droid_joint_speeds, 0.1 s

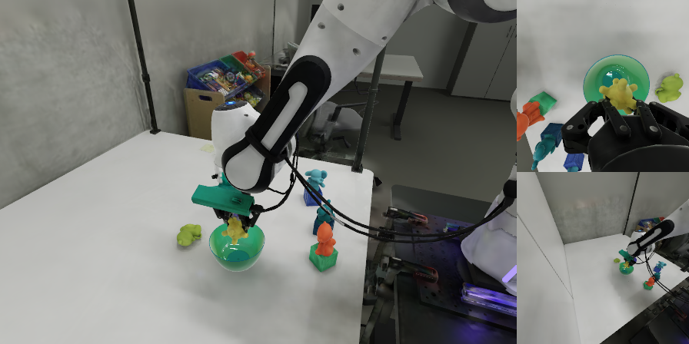R joints 24 40 -15 -113 20 150 86, 595 78 114, -1 0 -100, 100 -1 -1, 39. Camera 355 572 641, 29 -79 -53, -94 -35 0

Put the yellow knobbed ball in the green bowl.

[0.00, 0.04, 0.02, 0.01, 0.01, 0.03, 0.00, 0.99]
